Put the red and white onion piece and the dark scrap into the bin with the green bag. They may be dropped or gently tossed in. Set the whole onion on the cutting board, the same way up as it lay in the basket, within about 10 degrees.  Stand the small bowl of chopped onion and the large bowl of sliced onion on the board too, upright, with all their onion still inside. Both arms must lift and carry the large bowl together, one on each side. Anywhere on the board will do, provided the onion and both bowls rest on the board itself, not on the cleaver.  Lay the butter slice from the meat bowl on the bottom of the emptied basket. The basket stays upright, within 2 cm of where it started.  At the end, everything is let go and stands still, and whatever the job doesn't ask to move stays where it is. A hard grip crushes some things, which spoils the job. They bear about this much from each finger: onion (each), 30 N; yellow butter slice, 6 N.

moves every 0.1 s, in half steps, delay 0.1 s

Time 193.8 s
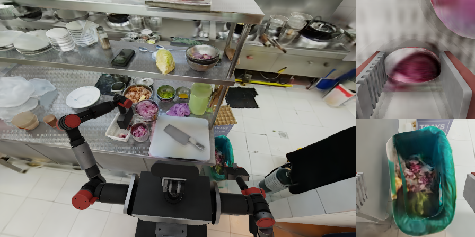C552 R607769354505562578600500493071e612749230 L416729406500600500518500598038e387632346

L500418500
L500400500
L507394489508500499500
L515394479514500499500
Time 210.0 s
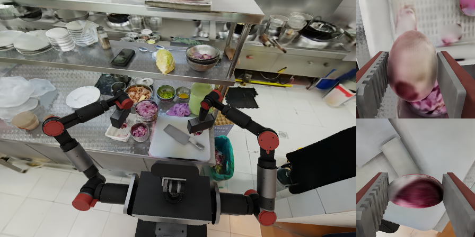C552 R542699378502599513596494529038e595623325 L418695386481598507528499596033e386619330

R697518570522544502500e641510476
R700528552520544503500e638520466
R695538532518542503500e633530459
R680546515516536503500e623536451
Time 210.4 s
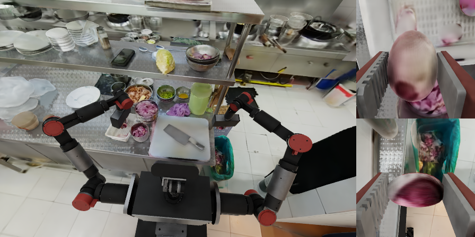C552 R583704391507596526600493496038e623626320 L418695386481598507528499596033e386619330

R656552499514532505500e609540448
R630552489510528505500e591540450
R599544485508522505500e571538455
R569534485506514504500e552530464
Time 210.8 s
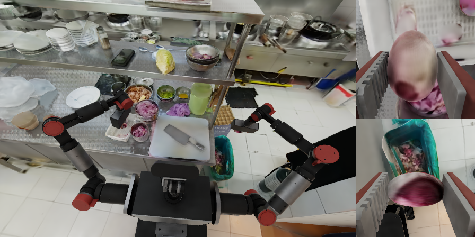C552 R613714391511594533596498473038e644633310 L418695386481598507528499596033e386619330

R539522489504508502500e531518478
R514510495e511506491
hold
hold
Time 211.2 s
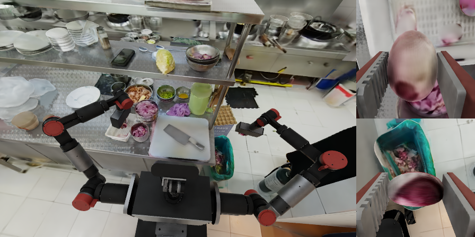C552 R620718389512593535595500468038e650637306 L418695386481598507528499596033e386619330

hold
hold
R500500500500500500514
R500498500500500500512
R500500500500500500506
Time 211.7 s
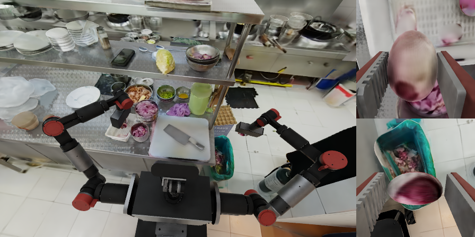C552 R620718389512593535595500468047e650637306 L418695386481598507528499596033e386619330

hold
hold
hold
hold
